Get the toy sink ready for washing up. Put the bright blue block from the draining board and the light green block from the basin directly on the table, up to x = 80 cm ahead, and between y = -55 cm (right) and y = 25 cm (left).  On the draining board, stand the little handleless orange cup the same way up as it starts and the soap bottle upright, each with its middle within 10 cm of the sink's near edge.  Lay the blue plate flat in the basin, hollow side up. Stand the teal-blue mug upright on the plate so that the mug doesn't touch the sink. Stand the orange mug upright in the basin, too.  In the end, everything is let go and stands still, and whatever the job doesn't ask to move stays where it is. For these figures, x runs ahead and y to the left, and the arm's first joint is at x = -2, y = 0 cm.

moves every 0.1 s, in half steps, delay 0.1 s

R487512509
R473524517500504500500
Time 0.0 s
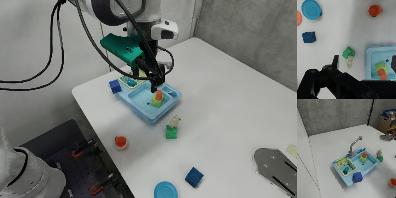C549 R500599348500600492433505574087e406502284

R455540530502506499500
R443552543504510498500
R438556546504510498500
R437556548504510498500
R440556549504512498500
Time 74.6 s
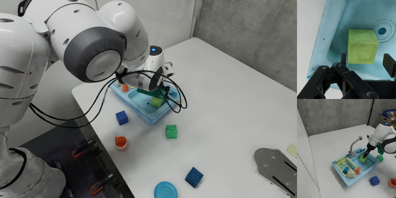C549 R516677411508597521408500539065e468538324

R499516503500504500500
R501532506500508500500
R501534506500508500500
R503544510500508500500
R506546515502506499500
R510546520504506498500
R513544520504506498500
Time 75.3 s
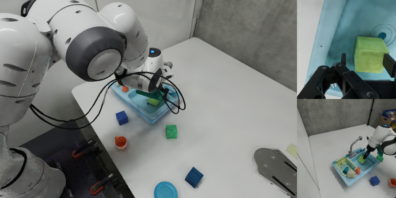C549 R515681410508598519409500541065e468540326

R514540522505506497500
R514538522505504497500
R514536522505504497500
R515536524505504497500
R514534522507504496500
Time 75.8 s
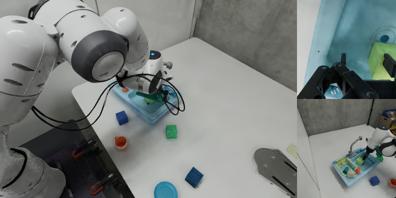C549 R515685411508598517409500542065e469543328

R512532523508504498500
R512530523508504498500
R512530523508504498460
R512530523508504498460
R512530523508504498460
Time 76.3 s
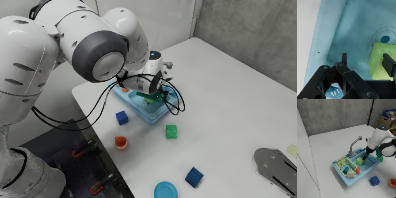C549 R515685411508598517409500541058e469543328

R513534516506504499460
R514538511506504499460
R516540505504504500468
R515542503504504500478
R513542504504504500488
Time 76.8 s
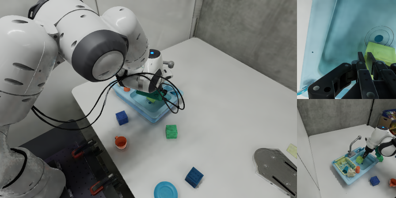C549 R515684413509598518409500541007e469543328

R509540509504504500500
R502534512
R493528517
R488524520
R485522519
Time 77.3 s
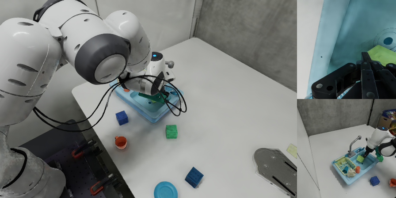C549 R518686411510598518410501543000e470545329

R485522519
R485522519
R485522519
R485522519
R485522519
R485522519
R483522520
R483522520
R483522520
R483522520
R483520520
R484502517
R483484515
R481466515505502502514
R478448514505502502506
R471436513502506504540
R466432509499512507540
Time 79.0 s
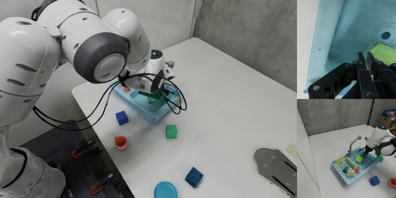C549 R518683414510597520410501543010e469543328

R464440501496514509540
R467448497495514507540
R473466491497510506540
R476480488496508505540
R479490486497506504537
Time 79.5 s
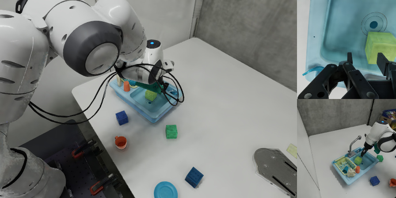C549 R515675417510598519412500547052e466538327

R480492488497504504527
R483492489497504504518
R484490490497504504508
R486490491
R490492494
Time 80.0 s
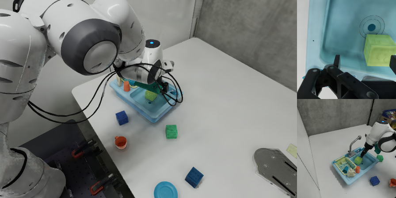C549 R514674416509598517413499549084e465537327

R494494497
hold
hold
hold
R502504504
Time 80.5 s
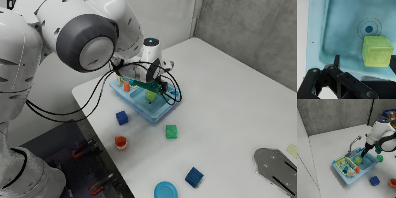C549 R513673415508598517413499549084e464536327

R502504504
R502504504
R502504504
R502504504
R502504504
R502504504
R502504504
R502504504
R502502504
R502502504
R504502503
R504502503
R494506519504502498500
R484510531
R486510530
R485510532504504495500
R492510529503504494500
R496510527505504493500
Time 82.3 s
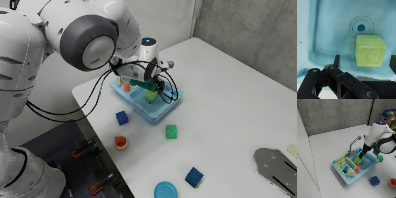C549 R509675419508598517414498551084e463537329

R498510526505502493500
R499508523506502495500
R504506516506502495500
R506506515505502493500
R504506516503500494500
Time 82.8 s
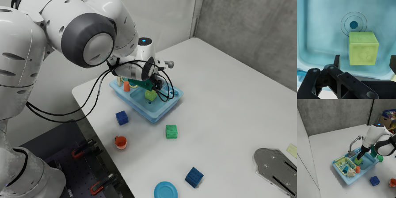C549 R507676423509598518415498553084e462538333

R500506518503500494500
R501504515503500494500
R506502511503500494500
R510502506504500495500
R513500502504498495500
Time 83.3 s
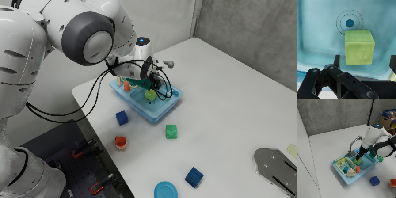C549 R505677425510598518416499554084e461539335

R513502502504498495500
R509502500
R504502500
hold
hold
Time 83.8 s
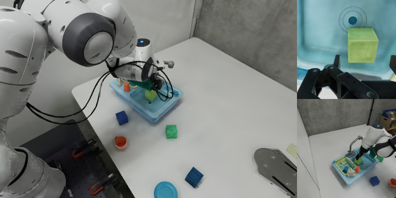C549 R507677425512597520415500553084e461540335

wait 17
R498516501
R501532502
R502534504
R504542507
R508544511
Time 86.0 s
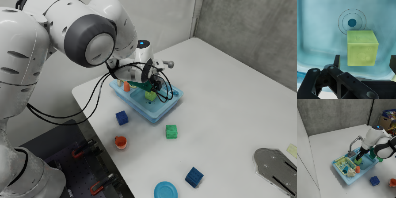C549 R506679425511597519415499553084e462541335

R510542515
R514538518
R515536519
R515532519
R516532519
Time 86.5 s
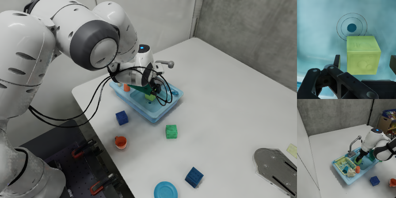C549 R506684425510598519415499553084e463544337

R516532519
R515528517
R514522518
R513518516
R512514514501498497460
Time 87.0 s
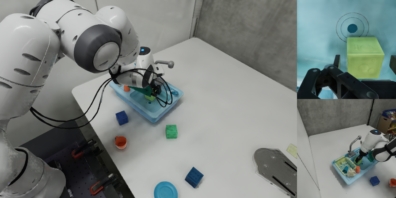C549 R506687425510598519415499553084e463547338

R511512512501498497460
R511512512501498497460
R510512511501498497460
R506510508501498497460
R503508505499500498460
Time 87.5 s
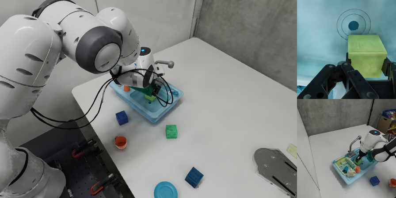C549 R507688427511597520415499552048e463548339

R502506504500500500460
R501504502500500500460
R501504502500500500460
R501504502
R501504502
R501504502
R500504500
R500504500
R500504500
R500504500
R500504500
R500504500
R499506498
R499506498
R499506498
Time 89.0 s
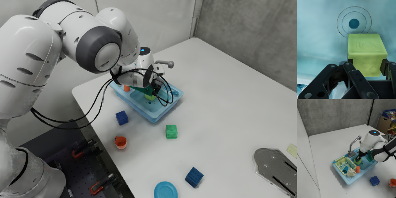C549 R508688427512597520415500552046e463548339

R493492490
R484478481
R482448478501514502490
R481418476501528502490
R483390459498542501490
R486372442496550502490
R486384413495552503490
R486404386493552504490
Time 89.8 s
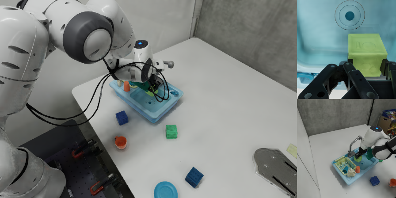C549 R509677427517596520426499567046e458541338

R482434388493542504490
R482458379492542506490
R481474377495544507490
R480480393497538506490
R482482392498540505490
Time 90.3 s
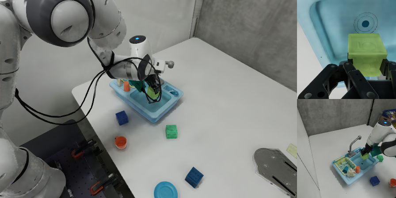C549 R511670412521597513446500584046e452530334

R484480391500544504490
R481480404500538504490
R481480399500540504490
R481480395500544504490
R481480406500538504490
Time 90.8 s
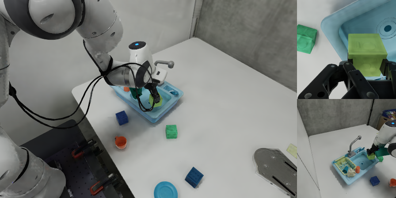C549 R514670397523597507468501595046e448526331

R481480402502540504490
R480480397502542504490
R479482407502538504490
R478482401502540504490
R479484398503544505490
